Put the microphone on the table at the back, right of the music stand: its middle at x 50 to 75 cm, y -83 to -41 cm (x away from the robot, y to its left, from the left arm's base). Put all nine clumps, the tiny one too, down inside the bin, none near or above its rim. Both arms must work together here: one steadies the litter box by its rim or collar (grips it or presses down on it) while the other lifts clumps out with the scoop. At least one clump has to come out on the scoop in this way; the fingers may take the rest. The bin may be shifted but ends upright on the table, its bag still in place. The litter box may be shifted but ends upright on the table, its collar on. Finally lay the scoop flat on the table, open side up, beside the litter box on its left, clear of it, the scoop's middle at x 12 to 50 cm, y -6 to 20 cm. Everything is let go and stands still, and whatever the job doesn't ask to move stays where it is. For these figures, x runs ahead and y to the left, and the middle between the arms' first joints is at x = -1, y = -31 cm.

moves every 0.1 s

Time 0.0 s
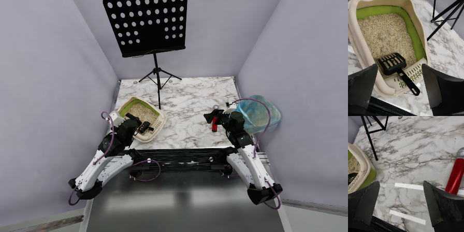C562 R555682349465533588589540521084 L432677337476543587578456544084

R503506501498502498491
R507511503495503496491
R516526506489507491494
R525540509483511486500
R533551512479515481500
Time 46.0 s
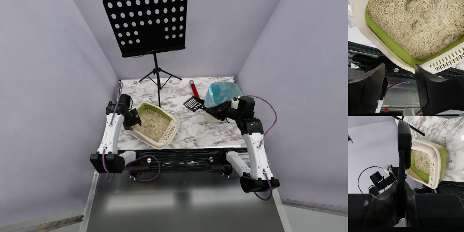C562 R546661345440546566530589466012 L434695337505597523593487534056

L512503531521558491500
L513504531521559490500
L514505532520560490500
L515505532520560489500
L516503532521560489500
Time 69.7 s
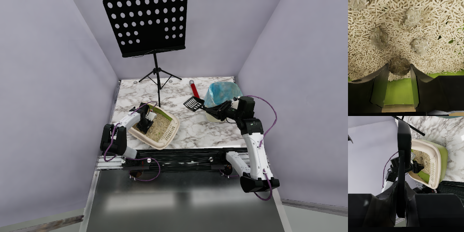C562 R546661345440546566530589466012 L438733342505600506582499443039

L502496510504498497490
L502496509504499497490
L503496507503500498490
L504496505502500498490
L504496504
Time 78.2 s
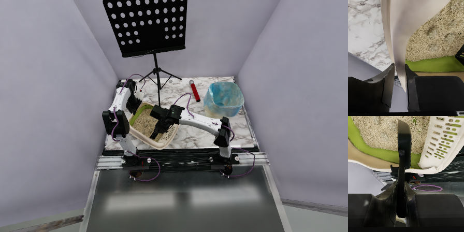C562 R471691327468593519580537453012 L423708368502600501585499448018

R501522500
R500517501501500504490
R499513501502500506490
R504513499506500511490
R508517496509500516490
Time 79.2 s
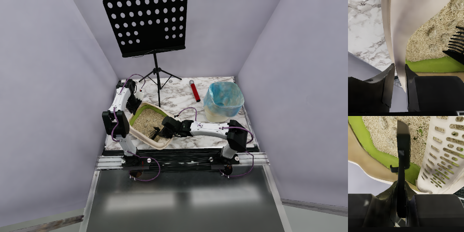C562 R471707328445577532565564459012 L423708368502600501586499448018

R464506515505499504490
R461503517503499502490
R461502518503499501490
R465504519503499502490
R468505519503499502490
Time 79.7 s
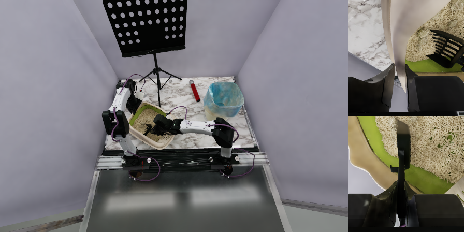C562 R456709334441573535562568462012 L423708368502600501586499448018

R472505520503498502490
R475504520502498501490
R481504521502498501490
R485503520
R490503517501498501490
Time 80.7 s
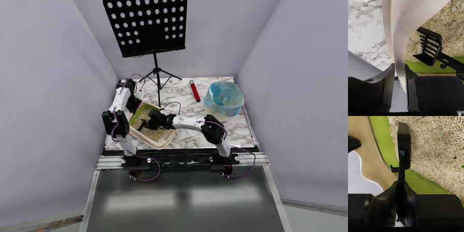C562 R447710345437569536559572464012 L422707369501600503585501447018

R502493502509499514490 L502500498
R505486500512499518490 L503500496
R510480497514499522490 L504500496
R513472496515499523490 L503500496
R523464493514499521490 L503500496
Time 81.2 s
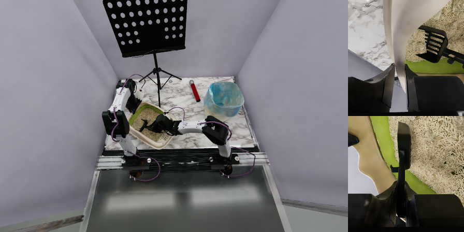C562 R452715343428556541548583472012 L422707369500600503585502447018

R531457492512500519490 L503500496
R537455491511500518490 L503500496
R539455491510500518490 L503500496
R538458492511500520490 L503500497
R537462491512499521490 L503500497
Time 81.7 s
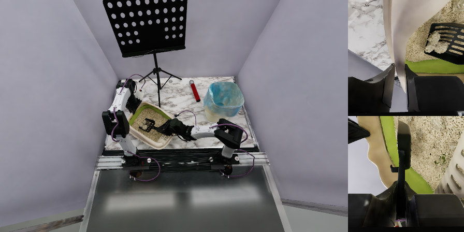C562 R469711338424545546539589477012 L422707369500600503585501447018

R532466491512498521490 L503500497
R528467491512497521490 L503500498
R518465493511497520490 L503500498
R511463493511496518490 L502500499
R502462495509496516490 L502500499
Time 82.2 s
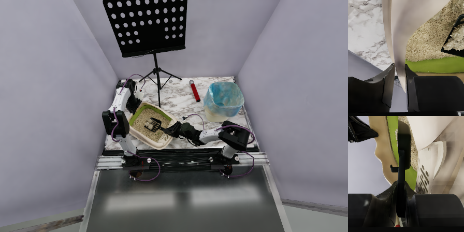C562 R480711336420533550528594483012 L422707369501600502585501448018

R499464495508496513490
R497468496506496511490
R498473495506496509490
R499476495505496508490
R499477495505496508490
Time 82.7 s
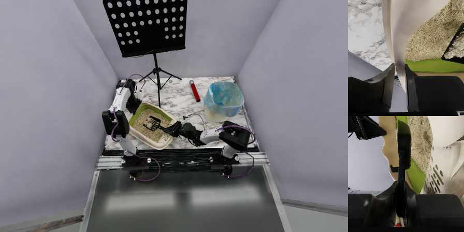C562 R480708336418528551524596486012 L422707368501600501586500448018

R499480496504497507490
R499485497503498505490
R499493499
hold
R500503500
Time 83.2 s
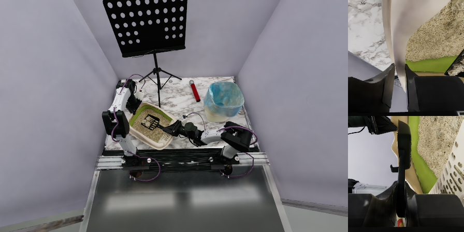C562 R480702335415520549517598490012 L422707368501600501586499448018

R501504500
R501504500
R501504500
R500502501
R500502501
R500502501
R500502501
R500502501
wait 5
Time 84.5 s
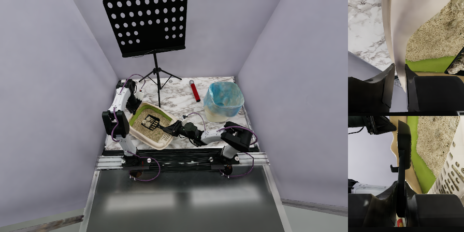C562 R480703335415521549518598490012 L422707368501600501586499448018

hold
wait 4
R500493500501501502490
R501487499502501504490
R503469498505503508490
R506451498508505513490
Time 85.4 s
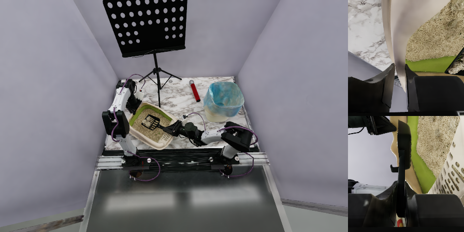C562 R480701335416519550517598491012 L422707368502600501586499448018

R514436502510509516490
R519432502510510516490
R533439510508513513490
R544448518506515509490
R557460526503517503490
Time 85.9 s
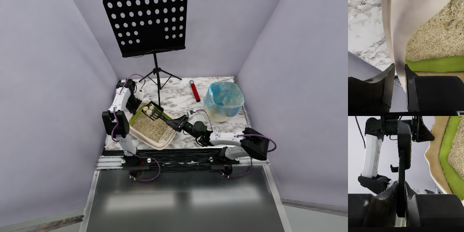C562 R490674338421496561496600502012 L422707368502600501586499448018

R563469533501519499490
R565478535498519496490
R562484533497518495490
R559487532495516494490
R558481531495515495490
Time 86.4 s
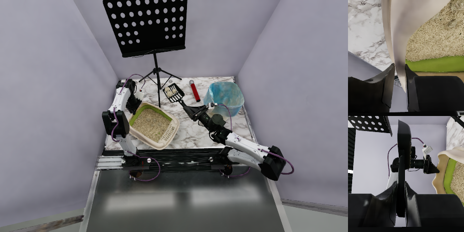C562 R517660353442493581495600506012 L422707368502600501586499448018

R557475527496514496490
R557472523496513497490
R559481513493512497490
R562490505491512497490
R565499494488512498490
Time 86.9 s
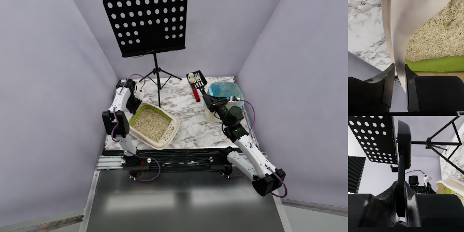C562 R546649362466495594500600505012 L422707368502600501586499448018

R567503488486512498490
R566505486485512499490
R565506486484511500490
R558511487483509501490
R551515488481506501490
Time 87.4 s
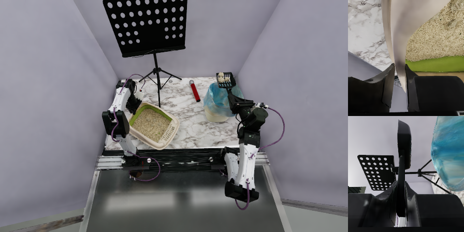C562 R577646357495505600501600495012 L422707368502600501586499448018

R529524493476500501490
R512533499472496501490
R495544505466492502490
R492550507463493501490
R492548511461495500490
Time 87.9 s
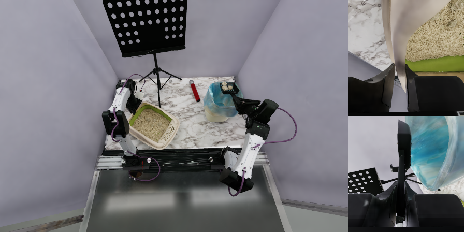C562 R587655358497540592500592460012 L422707368502600501586499448018

R495545515460498498490
R499544518459500497490
R501543520459502496490
R502546521459502496490
R501550522459502496490
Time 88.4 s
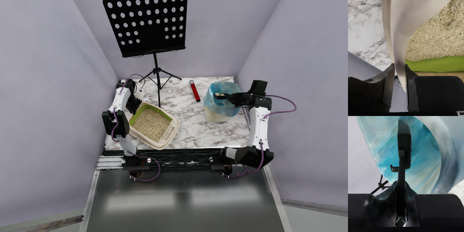C562 R586668370495575566502566425012 L422707368502600501586499448018

R500545519460502496490
R499542518459503497490
R499530512462503497490
R499521504464504498490
R498513490473504498490
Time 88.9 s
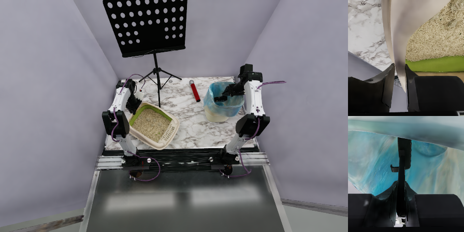C562 R586681385497595531506531405012 L422707368502600501586499448018

R498507480480503499490
R497502471487503500490
R497495473494502500490
R497480470507502501490
R498465464518502501490
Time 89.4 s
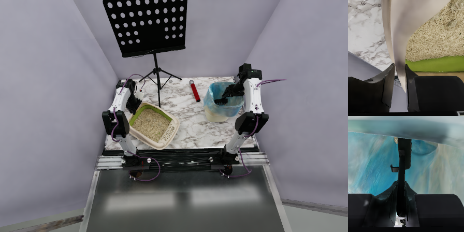C562 R586681380498597522505522403012 L422707368502600501586499448018

R498451463529502502490
R499443470536501502490
R498450475537499502490
R497460479535498503490
R496463479534497503490
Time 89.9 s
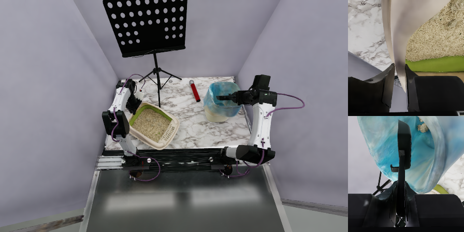C562 R587661365500579562500562421012 L422707368502600501586499448018

R496459478535496503490
R492451478536494502490
R487447478535493502490
R464459492527487502490
R444474505518482502490
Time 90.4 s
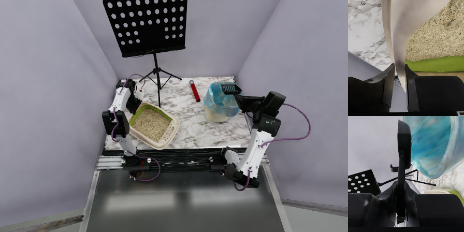C562 R583644353498546589503589454012 L422707368502600501586499448018

R422490520509477502490
R417502529503479502490
R422508531500485501490
R428511532499489500490
R434515522498492499490
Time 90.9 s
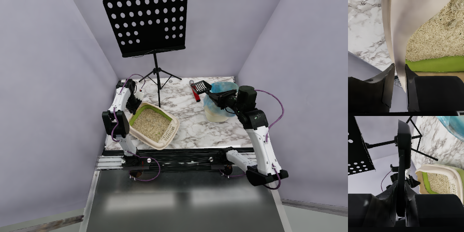C562 R550644358466543584519590461012 L422707368502600501586499448018

R436517511498491498490
R441521492497491497490
R444524479497490497490
R447530468495489496490
R448535464494489495490
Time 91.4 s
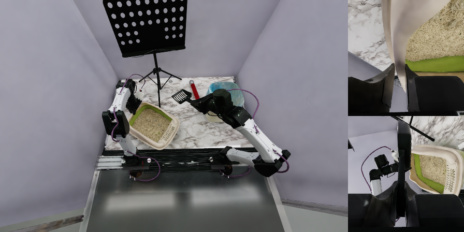C562 R522654351450551571534586462012 L422707368502600501586499448018

R448538462493489494490
R448540461492489494490
R449540464491490493490
R450540468491491492490
R455537480489493488490
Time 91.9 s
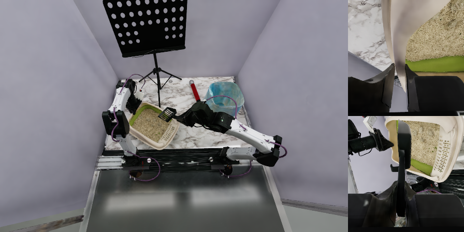C562 R503666335443561555549579463012 L422707368502600501586499448018

R458534490488494485490
R465527507485496480490
R472525514483497476490
R479528516480497472490
R487534516478496468490
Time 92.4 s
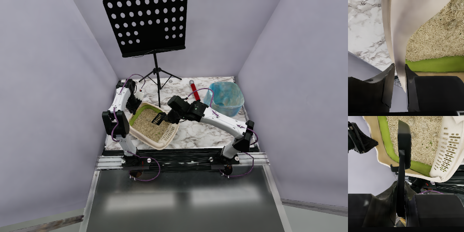C562 R483675341456581539567558455012 L422707368502600501586499448018

R496536511479496468490
R503535504480495470490
R512530494483495474490
R517522490486496479490
R520516486490497484490
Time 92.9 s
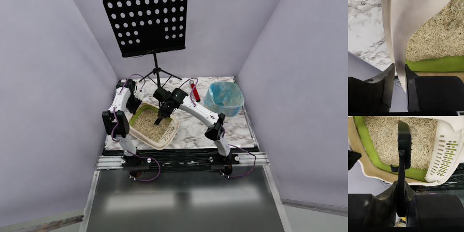C562 R477682348475594524579534450012 L422707368502600501585499448018

R520512486492498488490
R518511488494499490490
R513509491495499492490
R511508492496499494490
R509507493496499494490
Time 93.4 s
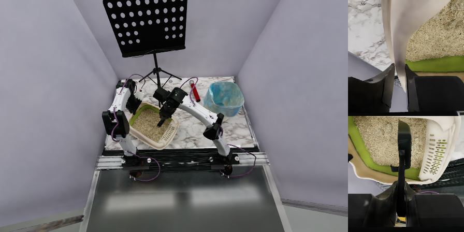C562 R480683346479596521581528449012 L422707368502600501585499448018

R508508494496499495490
R506507495497500496490
R503505498498500497490
R501503499
R500502500
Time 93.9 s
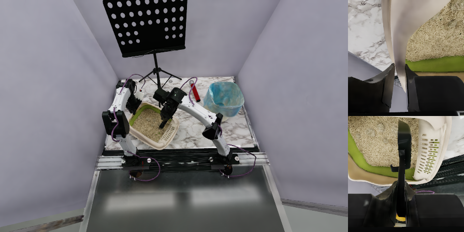C562 R481685344484597517583523449012 L422707368502600501585499448018

hold
R499497501
R498497501
R499497501
R499497501
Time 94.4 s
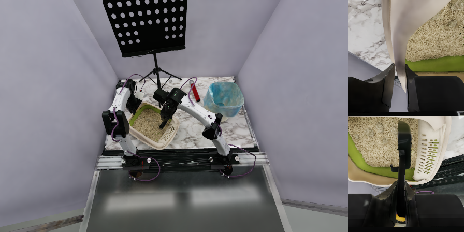C562 R481685344484597517583522449012 L422707368502600501585499448018

R499498501
hold
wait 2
R499502501
R499505501
R497512502500500499490
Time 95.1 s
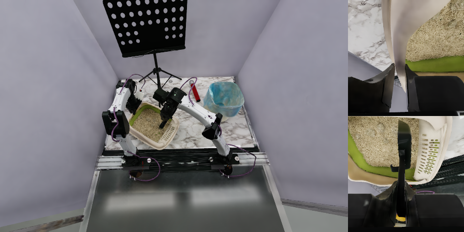C562 R481686345484597517583522449012 L422707368502600501585499448018

R496518503499500498490
R495520504499500498490
R494523504499500498490
R494529504498500497490
R494531505498500497490
